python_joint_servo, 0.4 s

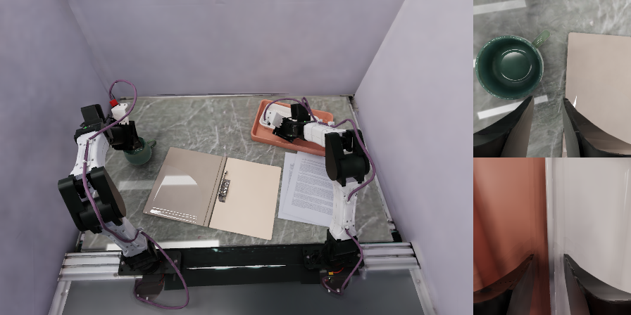R joints 9 125 83 -8 -15 -59, 526 -206 31, 57 35 -74, 81 -38 45, 33. L joints 20 96 76 -36 28 19, 397 380 155, 62 -28 -74, -20 -96 20, 34. Camera -180 31 957, 53 -2 -85, -3 -100 1
right.servo_j([0.161, 2.177, 1.445, -0.140, -0.257, -1.031])
right.gripper.move(0.033)
left.servo_j([0.349, 1.684, 1.324, -0.626, 0.493, 0.324])
left.gripper.move(0.034)

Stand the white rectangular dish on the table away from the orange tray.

right.servo_j([0.161, 2.177, 1.450, -0.140, -0.257, -1.031])
right.gripper.move(0.029)
